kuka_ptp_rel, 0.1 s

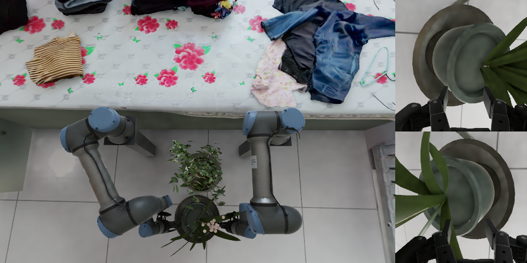R joints 91 -183 -84 -5 57 180, -549 -147 -463, 1 55 -84, 0 -84 -55, 50. L joints -242 -187 -79 12 119 -149, -547 141 -463, 0 -54 -84, 0 -84 54, 51. Camera -276 8 1126, 24 -1 -97, 0 -100 1

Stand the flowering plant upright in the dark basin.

R: PTP_REL {A1 0.16, A2 0.89, A3 -0.91, A4 -0.05, A5 0.00, A6 0.20}
R: GRIP(49.7)
L: PTP_REL {A1 -0.15, A2 0.93, A3 -1.09, A4 0.08, A5 0.04, A6 -0.16}
L: GRIP(50.3)
